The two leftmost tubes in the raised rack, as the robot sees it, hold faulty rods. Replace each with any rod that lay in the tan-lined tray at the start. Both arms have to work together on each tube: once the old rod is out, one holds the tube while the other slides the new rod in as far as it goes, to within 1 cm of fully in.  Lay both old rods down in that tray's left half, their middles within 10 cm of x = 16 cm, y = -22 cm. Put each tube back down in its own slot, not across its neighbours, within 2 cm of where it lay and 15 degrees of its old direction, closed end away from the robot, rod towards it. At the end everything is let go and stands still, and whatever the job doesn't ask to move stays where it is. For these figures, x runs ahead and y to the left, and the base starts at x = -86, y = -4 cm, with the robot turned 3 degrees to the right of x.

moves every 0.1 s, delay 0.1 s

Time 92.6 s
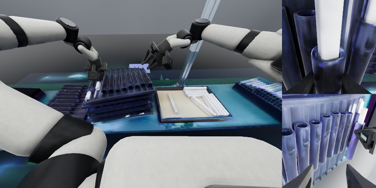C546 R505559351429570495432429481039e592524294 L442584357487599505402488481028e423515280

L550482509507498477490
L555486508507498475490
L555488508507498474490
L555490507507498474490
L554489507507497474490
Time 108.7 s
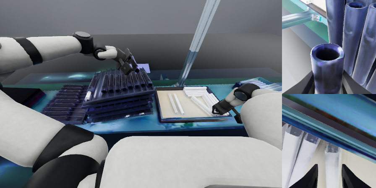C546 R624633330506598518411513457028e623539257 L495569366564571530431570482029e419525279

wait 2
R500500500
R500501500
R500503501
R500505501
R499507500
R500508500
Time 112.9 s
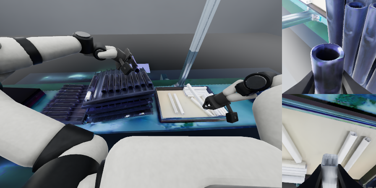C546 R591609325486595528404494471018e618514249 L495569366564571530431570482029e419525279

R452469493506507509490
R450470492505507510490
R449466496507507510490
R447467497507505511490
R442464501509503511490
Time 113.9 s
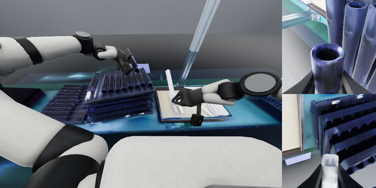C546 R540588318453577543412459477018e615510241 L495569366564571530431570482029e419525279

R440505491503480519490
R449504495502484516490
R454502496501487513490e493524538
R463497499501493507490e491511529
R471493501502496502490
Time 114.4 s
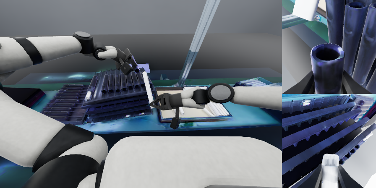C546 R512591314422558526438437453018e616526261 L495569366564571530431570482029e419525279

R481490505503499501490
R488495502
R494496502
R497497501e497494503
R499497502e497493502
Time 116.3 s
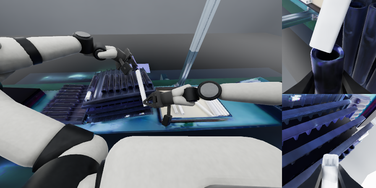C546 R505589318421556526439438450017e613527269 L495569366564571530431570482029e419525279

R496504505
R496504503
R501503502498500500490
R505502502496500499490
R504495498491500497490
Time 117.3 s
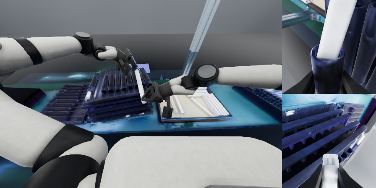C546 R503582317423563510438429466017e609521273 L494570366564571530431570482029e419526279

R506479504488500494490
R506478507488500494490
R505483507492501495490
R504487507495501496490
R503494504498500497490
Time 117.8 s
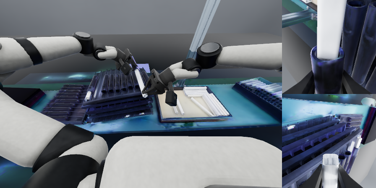C546 R504572317427568495433428481017e606516275 L494570366564571530431570482029e419526279

R503498506
R503500504
R504500504
R504500504
R503500504
R503500504
R502499503
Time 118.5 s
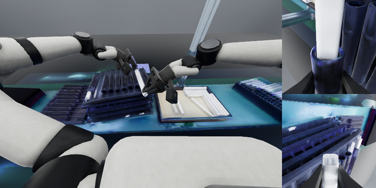C546 R504571317428569493432429482017e605515276 L494570366564571531431570482029e419526279

R502499503
R502499503
R502499502
R501499502
R501500502
R501500502
R501500502
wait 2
R500499507499500500490
R499498513
R495499521498498500490
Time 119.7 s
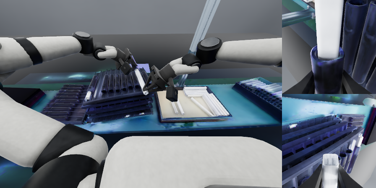C546 R504570320429570494432429481017e604515277 L494569367564570531432571482029e419526279

R493500527497498500490 L501501498
R490502527497498500490 L501501498
R488504529 L504500495
R489503536e484522526 L510499490499504499490
R490503542500504500490e483524525 L515500485498507499490
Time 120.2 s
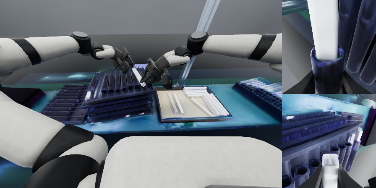C546 R502569330429570488433429479017e598519286 L490570371561571536432570478029e419526279

R491504546500506500490 L522501479497509499490
R491504553501507500490 L525503475497511499490
R494503538501504500490 L520502481498508500490
R496505522 L510501489499504500490
R497504513 L506501493499503500490
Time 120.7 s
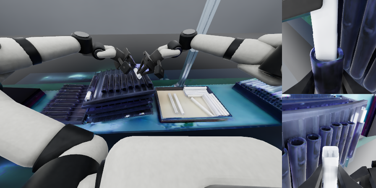C546 R497568349429570491433429481017e589527297 L493569368563570533432570480029e419526279

R497503508 L505501494
R498503502 L502500497
R498503498 L501500498
R499503497
R498503497
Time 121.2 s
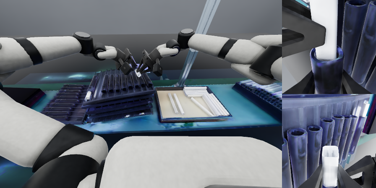C546 R497569352429570492432429481017e586528299 L494569367564570531432570481029e419526279

R498502496
R498502496
R498502497
R498502497
R499501497
R499501497
R499501497
R499500497
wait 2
R499500502
R499499504
R498500506
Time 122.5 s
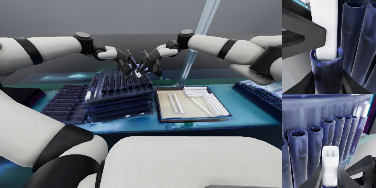C546 R497569352429570492432429481017e586528299 L494570366564571530431570481029e419526279

R499500507
R499500505
R500500502
R500499502
hold
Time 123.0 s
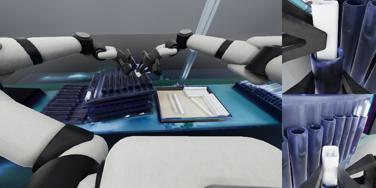C546 R496569354429570491432429481017e584529300 L494570367563571531431570481029e419525279

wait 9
R500499502500501500525
R501499502500501500525
R500499501500501500518
R498498498 L498500504
R498497498 L498500503
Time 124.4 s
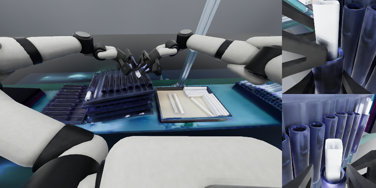C546 R497570355429570492432429482039e584529300 L494570366564571529430570482029e419525279

R498497498 L499501502
R498498498 L499501502
R502495499 L499500502
R507492500
R517483502 L491502499499500503490
R524476502 L483503497498501507490
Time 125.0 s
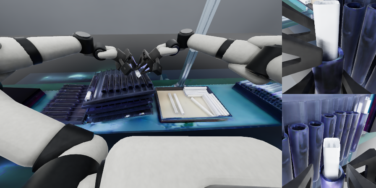C546 R498568355429570492432429482039e585528300 L494570366563571530430569482029e419525279

R527475504 L464506493495502516490e500486496
R525477505 L448505492494502523490e500482494
R517484503 L440502491495503526490
R511489502 L439503490494504527490
R506494500 L437506490493503528490
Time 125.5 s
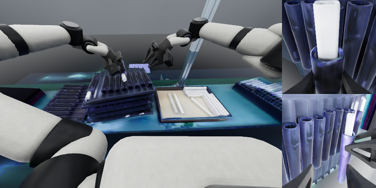C546 R507559356429570492432429482039e587522297 L473575361537591519411540479029e420519277

R504497500 L438506490493503528490
R503498500 L440505489493504528490
R502497500 L439506489493504528490
R502497499 L452514491494503522490
R502498500e501503501 L465522494496502516490
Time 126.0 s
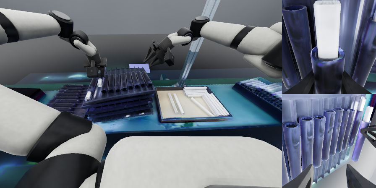C546 R508558356429570492432429482039e587521297 L443580356492599506402493482029e423513278

R502499500e501504501 L481530496498501508490e494518503
L492537496498500503490
R500502498 L498530497
L499523498
L500513500
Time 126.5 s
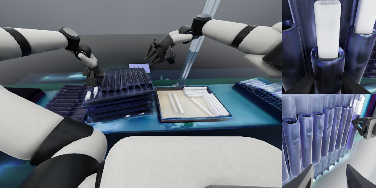C546 R509556357429570494432429482039e587521297 L435592355480598503403481483029e421519280

L500509500
L500504501
L500502500
hold
hold
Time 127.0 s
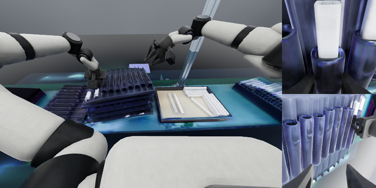C546 R508557356429570493432429482039e587522297 L435596355480598503403481483028e421521280

L500500500500501500514
L500500500500501500507
hold
hold
hold
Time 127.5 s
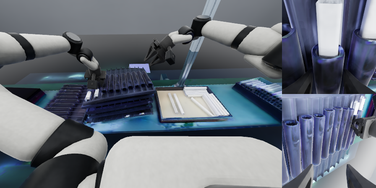C546 R509557356429570493432429482039e587522297 L435596355480598504403481484035e421521280

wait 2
L500495500
L500489500
L500477498
L501466498
L500458495
L499459488
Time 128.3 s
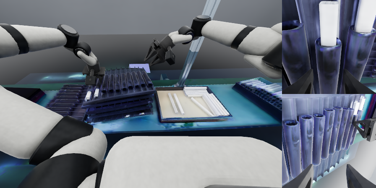C546 R509557356429570493432429482039e587522297 L436588354482598503403482484035e421517279

L501461485
L502463486
L501473490
L500482493
L499492495
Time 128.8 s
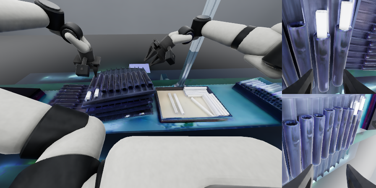C546 R509557356429570493432429482039e587522297 L437573349481598504403482484035e421508273

L499497497
L498499498
L498499498
L498499498
L499498499
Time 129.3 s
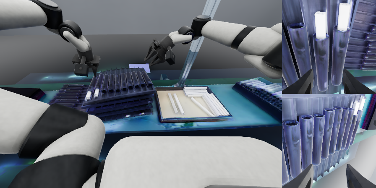C546 R509557356429570493432429482039e587522297 L437572348481598504403482484035e421507272

hold
hold
hold
hold
hold
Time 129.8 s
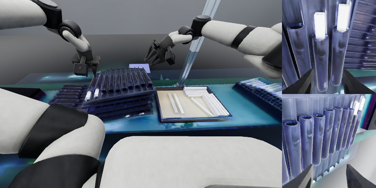C546 R509557356429570493432429482039e587522297 L437571348481598504403482484035e421507272

hold
hold
hold
hold
hold
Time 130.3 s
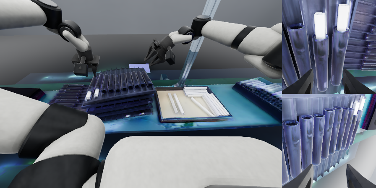C546 R509557356429570493432429482039e587522297 L437571348481598504403482484035e421507272

hold
hold
hold
hold
hold
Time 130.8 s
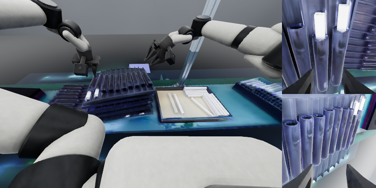C546 R509557356429570493432429482039e587522297 L437571348481598504403482484035e421507272

done
